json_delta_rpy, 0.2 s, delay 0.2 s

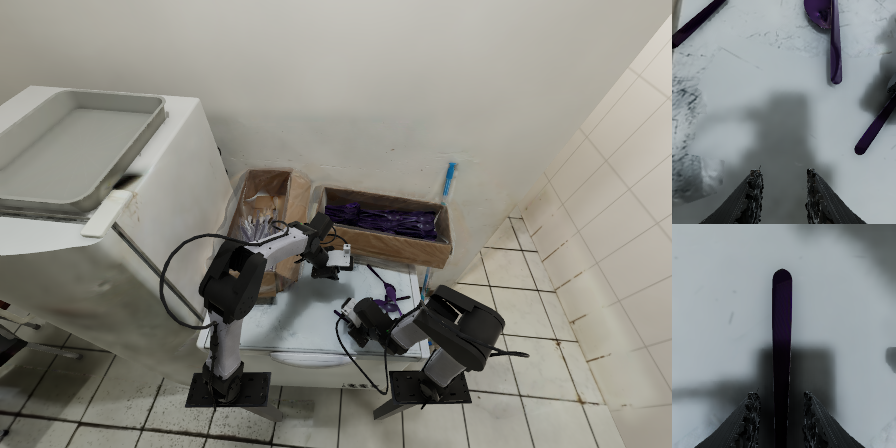R 188 -72 18, 40 41 -82, 75 -66 3, 24. L 316 -16 118, -7 -50 -87, -99 12 2, 24. Camera -116 12 940, 62 -3 -79, -1 -100 3

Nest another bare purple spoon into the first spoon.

{"right": {"position": {"x": -0.1, "y": -0.2, "z": 11.7}, "grip": 0.26}, "left": {"grip": 0.25}}
